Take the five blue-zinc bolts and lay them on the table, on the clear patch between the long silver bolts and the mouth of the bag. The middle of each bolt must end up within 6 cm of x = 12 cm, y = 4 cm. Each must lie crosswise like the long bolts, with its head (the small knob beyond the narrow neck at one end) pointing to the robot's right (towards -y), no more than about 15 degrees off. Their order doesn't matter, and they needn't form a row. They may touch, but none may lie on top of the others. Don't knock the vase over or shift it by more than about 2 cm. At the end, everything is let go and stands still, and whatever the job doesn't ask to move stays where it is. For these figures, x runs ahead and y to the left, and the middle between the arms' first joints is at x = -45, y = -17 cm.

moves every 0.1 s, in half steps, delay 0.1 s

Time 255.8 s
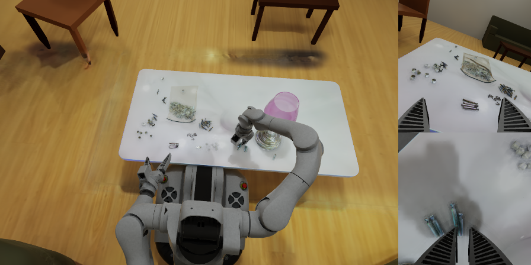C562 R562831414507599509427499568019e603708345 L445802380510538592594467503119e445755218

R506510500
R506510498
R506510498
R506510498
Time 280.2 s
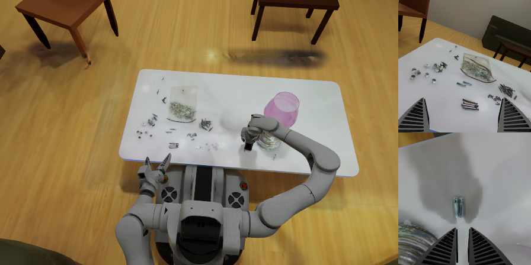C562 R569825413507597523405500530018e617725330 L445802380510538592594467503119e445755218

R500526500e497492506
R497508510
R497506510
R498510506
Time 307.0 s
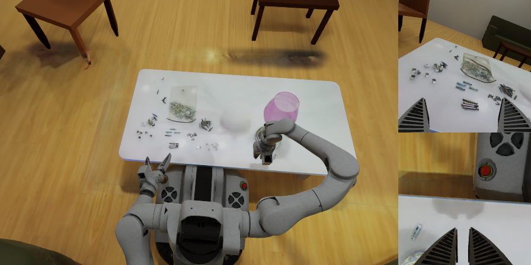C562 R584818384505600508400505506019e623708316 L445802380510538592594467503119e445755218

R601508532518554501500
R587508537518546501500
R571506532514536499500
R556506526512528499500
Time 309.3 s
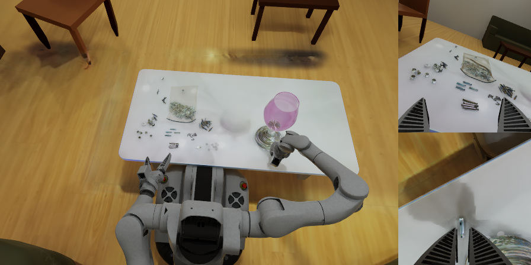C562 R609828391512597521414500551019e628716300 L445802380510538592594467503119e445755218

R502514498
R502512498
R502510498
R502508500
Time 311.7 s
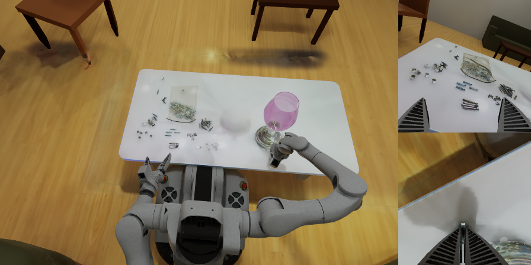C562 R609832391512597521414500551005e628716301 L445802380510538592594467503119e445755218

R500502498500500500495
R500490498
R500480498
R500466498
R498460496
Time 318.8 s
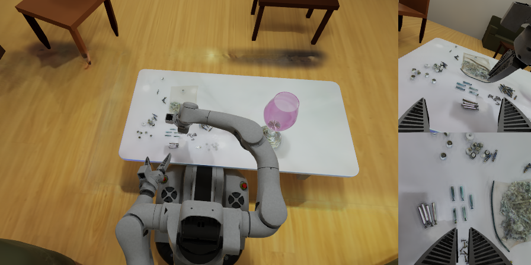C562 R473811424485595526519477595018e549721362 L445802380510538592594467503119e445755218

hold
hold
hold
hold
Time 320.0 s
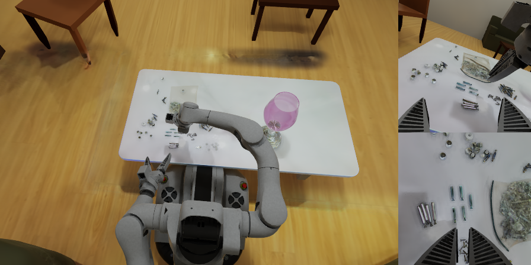C562 R473810424485595526519477595018e549721362 L445802380510538592594467503119e445755218

done
